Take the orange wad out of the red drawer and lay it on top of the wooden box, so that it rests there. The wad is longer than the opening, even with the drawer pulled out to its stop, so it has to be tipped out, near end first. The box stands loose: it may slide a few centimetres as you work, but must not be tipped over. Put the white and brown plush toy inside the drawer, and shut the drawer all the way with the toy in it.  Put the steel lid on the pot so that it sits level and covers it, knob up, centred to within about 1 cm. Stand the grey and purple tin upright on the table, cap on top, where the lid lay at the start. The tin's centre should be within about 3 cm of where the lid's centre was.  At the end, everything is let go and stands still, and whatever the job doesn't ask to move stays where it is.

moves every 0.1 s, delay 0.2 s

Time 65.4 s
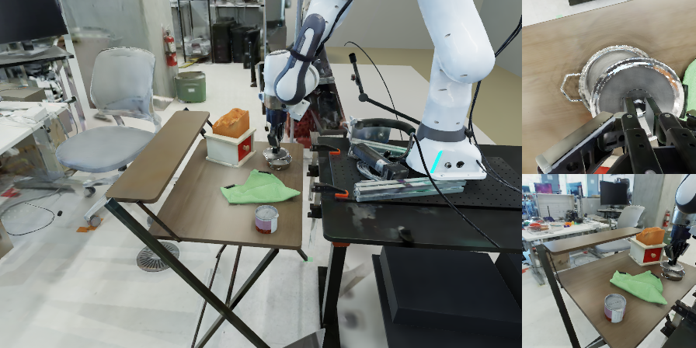C533 R516656529500600500470499405017e579500499

R500498499
R500498499
hold
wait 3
R502500500
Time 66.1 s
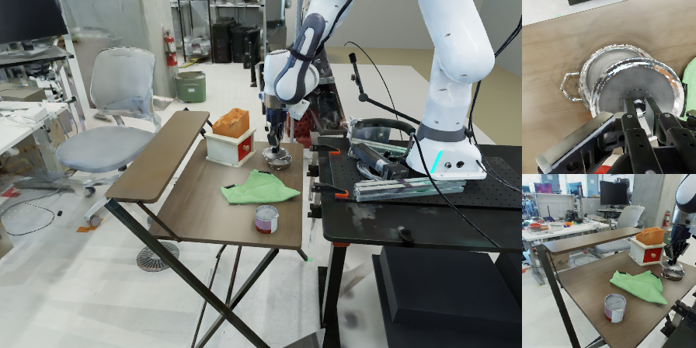C533 R515655529499600499470499405017e579500499

R502500500
R502500500
R509508505
R516515510
R514522511
R510528510
R503524506
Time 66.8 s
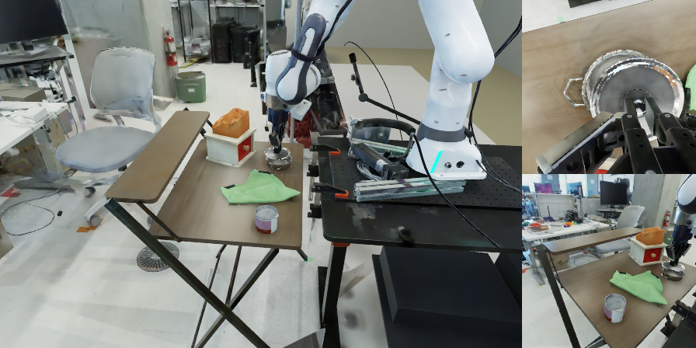C533 R518656530500600499469499405017e579500500

R498519503
R496513501
R494508501
R493506502
